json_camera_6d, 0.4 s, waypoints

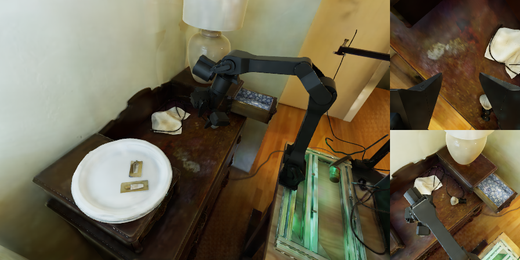R 32 -36 715, -35 70 62, -36 -72 60, 58. Camera 610, 6 -75 -65
{"arm": {"position": [0.032, -0.036, 0.715], "rotation": [-0.863, 0.016, -0.504, -0.362, -0.715, 0.598], "gripper": 0.058}}

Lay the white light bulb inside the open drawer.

{"arm": {"position": [0.125, -0.077, 0.851], "rotation": [-0.872, 0.141, -0.468, -0.394, -0.770, 0.502], "gripper": 0.058}}
